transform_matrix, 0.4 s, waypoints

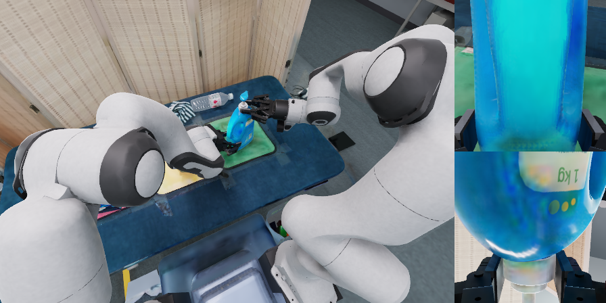R 533 -278 237, 51 86 -3, -86 50 -4, 33. L 522 -226 71, 30 -85 -43, -94 -34 0, 66. Camera 6 -4 817, 52 -19 -83, -36 -93 0
right matrix: 0.014 -0.862 0.506 0.533 -0.049 0.505 0.862 -0.278 -0.999 -0.037 -0.035 0.237; gripper: 0.033
left matrix: 0.139 -0.942 0.305 0.522 -0.402 -0.335 -0.852 -0.226 0.905 -0.004 -0.426 0.071; gripper: 0.066

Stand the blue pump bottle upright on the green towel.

right matrix: -0.001 -0.980 0.200 0.540 -0.010 0.200 0.980 -0.278 -1.000 -0.001 -0.010 0.243; gripper: 0.000
left matrix: 0.153 -0.938 0.310 0.524 -0.402 -0.346 -0.848 -0.222 0.903 0.005 -0.430 0.069; gripper: 0.026
